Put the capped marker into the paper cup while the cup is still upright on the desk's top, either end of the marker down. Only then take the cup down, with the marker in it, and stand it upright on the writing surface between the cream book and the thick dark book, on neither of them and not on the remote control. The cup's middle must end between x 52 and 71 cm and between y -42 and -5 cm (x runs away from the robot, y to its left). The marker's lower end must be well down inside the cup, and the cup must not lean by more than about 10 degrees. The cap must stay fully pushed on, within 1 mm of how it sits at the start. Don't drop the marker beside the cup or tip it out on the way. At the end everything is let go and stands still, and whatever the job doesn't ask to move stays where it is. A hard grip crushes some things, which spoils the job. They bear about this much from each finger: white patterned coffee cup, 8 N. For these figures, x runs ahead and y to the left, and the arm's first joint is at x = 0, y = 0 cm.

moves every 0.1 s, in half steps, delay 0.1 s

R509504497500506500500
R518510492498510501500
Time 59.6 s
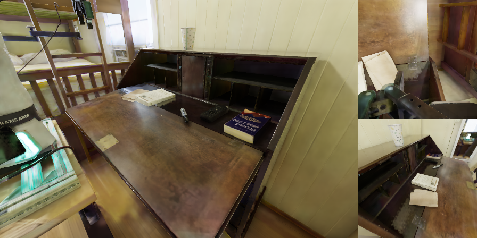C529 R390490452485597520429476566084e355419328

R545522483496524499500
R570530475495538497500
R565526478497534497500
R570530475496538495500
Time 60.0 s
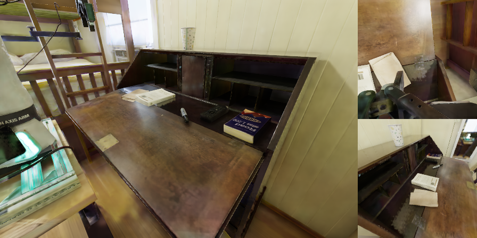C529 R395493450486597519436477573084e354419328

R575532473494542496500
R567526473496538495500
R573530472496540495500
R578532470494544494500
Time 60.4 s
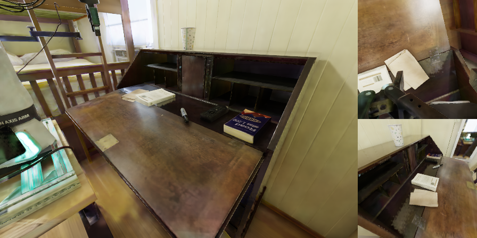C529 R404497447490598518449479584084e353419330

R570528475494538496500
R573530473494540496500
R580534473494544496500
R570530477494538496500
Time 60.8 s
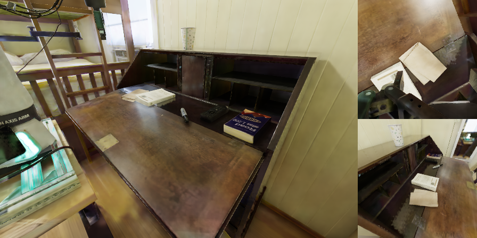C529 R414502442494598517465482592084e352419332

R573534473494540494500
R577536472494542494500
R568530477494538494500
R572532476494540494500
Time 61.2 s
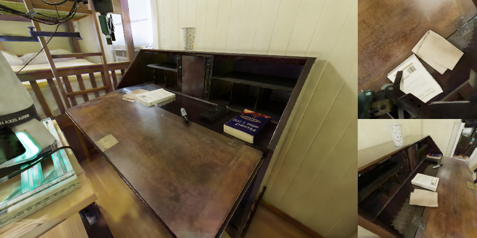C529 R424507438498599515483485597084e353418335

R578534474492544494500
R566530478494538496500
R572534476494540496500
R578536474492542496500
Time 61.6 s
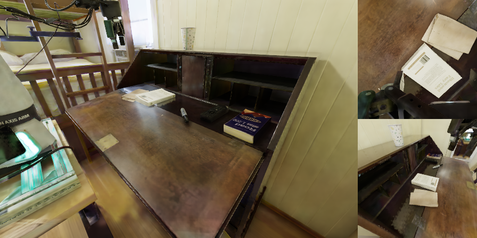C529 R434511434502599512502488599084e355417340

R568532477492536494500
R573534478492538494500
R577534478492542494500
R568526482494538496500
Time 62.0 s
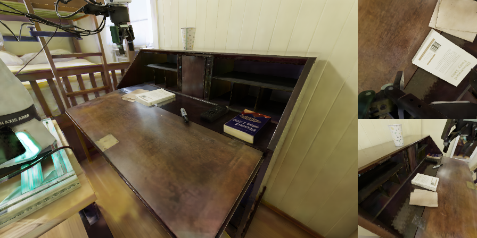C529 R443517430505600508520492598084e358416344

R576528481494540496500
R582530481494542496500
R573524484494536496500
R577528485493540498500
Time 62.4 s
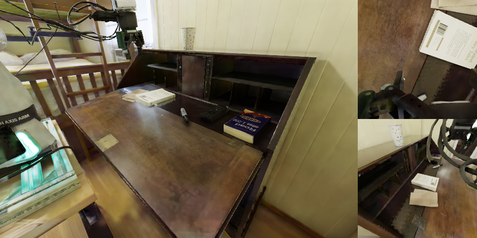C529 R453522425507600504538494592084e363416348

R583530483493542498500
R574526488495538497500
R580530486494538496500
R583532483492542496500
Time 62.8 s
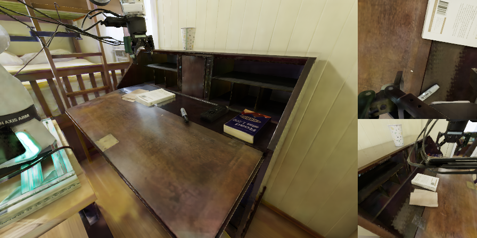C529 R462526421508600499554496584084e370415353

R573528486494536496500
R578532487495538497500
R583536483495542497500
R573530486495538497500
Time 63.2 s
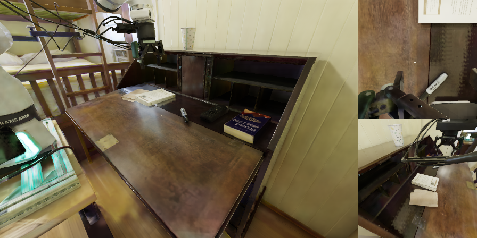C529 R471531417508600494569498573084e378416356

R578538487495540497500
R582542485494542496500
R572538489494536496500
R577544485495538497500
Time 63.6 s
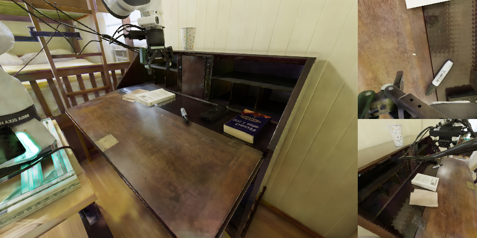C529 R480537414508599489581500558084e388418359

R581548484495542497500
R573542484495538497500
R577550483495538497500
R572552482495538497500
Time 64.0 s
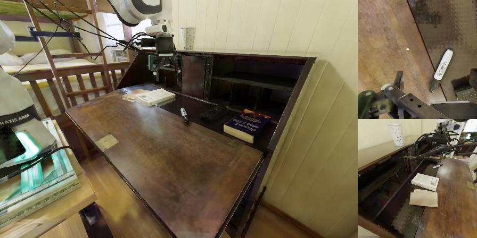C529 R489544410506599486590501543084e398421361

R568550484494538496500
R563548485495534497500
R554540491495528497500
R545532496497522497500
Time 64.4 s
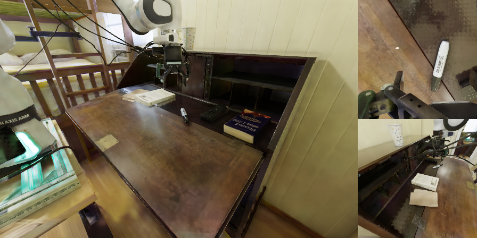C529 R496552407504598483596501527084e407425363

R539524497497518497500
R533518497497516497500
R529514499497514497500
R527512497497512497500
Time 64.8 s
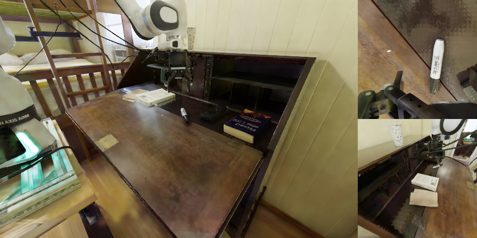C529 R500556406502598482598501519084e412428364

R525512498495512497500
R525512498495512497500
R521510499495510497500
R517504501497506497500
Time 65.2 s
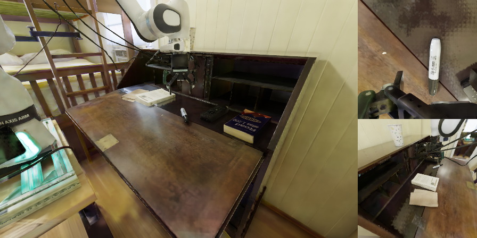C529 R502558406502598481599501514084e414430365

R515500499497504497500
R513496500
R511496501
R511496501
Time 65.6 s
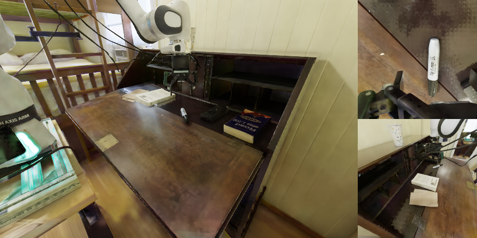C529 R503559405502598481599501513084e415430365

R509498501
R506498500
hold
hold
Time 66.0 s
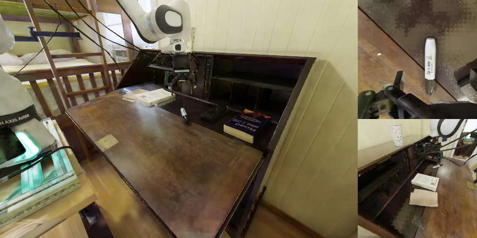C529 R504558406503598480599499512084e415430366

hold
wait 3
R497514499494500502490
R499528498490498501490
R503552497483498499474
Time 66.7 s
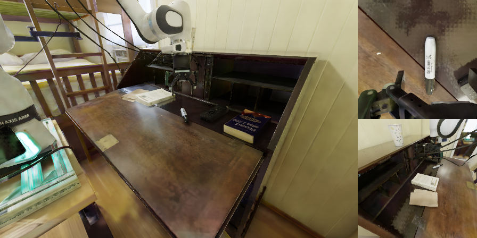C529 R504559405503598478599500512077e416431367

R506564498480498498481
R506568498480498498484
R506548500487498500494
R507540502494498500500
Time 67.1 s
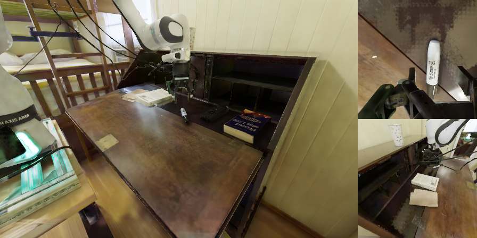C529 R504567404504595469599500513054e420435370

R506530500
R506526500497500499500
R504524501
R503524503
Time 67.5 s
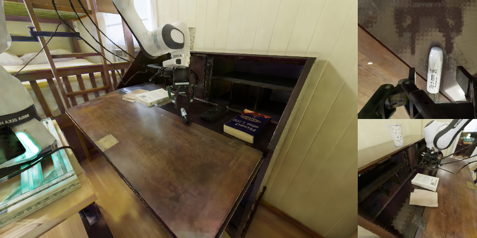C529 R505572404504594466599501514054e423438372

R504520505
R504520505
R504520507
R504522507
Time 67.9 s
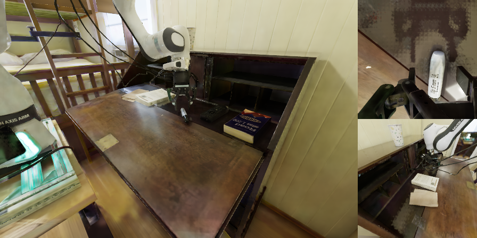C529 R504575403504594465599501513054e424440373

R504518507503498497460
R507514508503498497460
R507510508505498496460
R508506510506498498460
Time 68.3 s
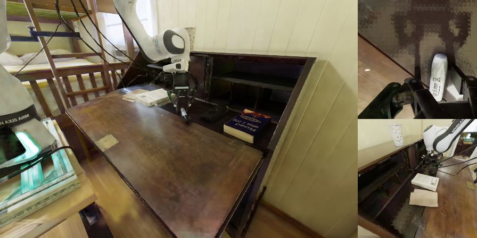C529 R504576403503593464599502513036e424441374

R505506509506498498468
R505506509506498498478
R503506508506498498481
R500506506504498499481
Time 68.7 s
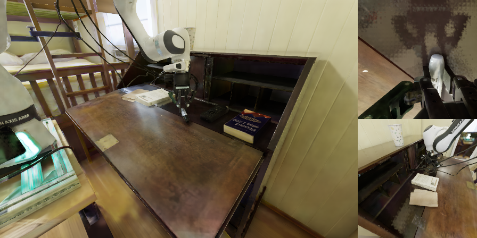C529 R505576404504593465599500513019e425441374

R497506503502500499481
R496506501
R494506500
R494506500
R494506500
R494506500
R494506500
R494506500
R494506500
R494506500
R494506500
R494506500
R494506500
R494506500
R494506500
R494506500
R494506500
R494506500
R494492500503500501490
R494476500
R494436502509502503490
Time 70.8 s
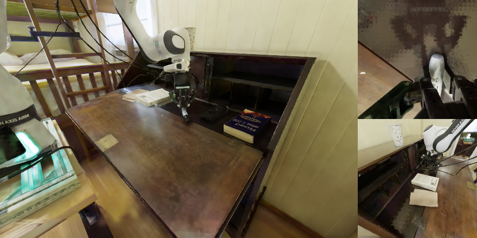C529 R506576404505594466599499514019e424440374

R493396504514502504490
R495354510525504504490
R492326513531504504490
R482362504523502505490
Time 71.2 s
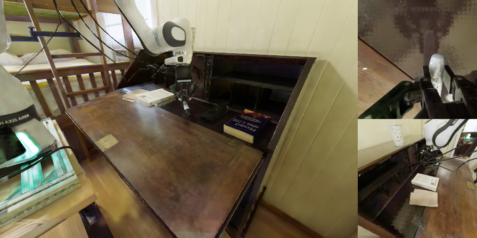C529 R508567408505596474599498511019e421437372

R476368510526502508490
R470374523533504510490
R472368537542506511490
R475356540546506510490
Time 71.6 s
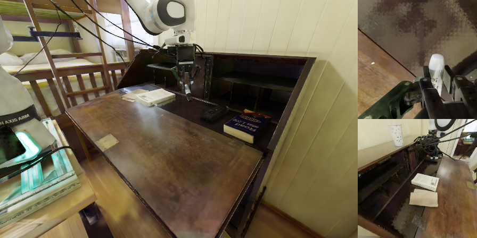C529 R509549413505599491600496507019e413429366

R476352542547504508490
R477352544549504507490
R473354547549504509490
R474356549549502509490
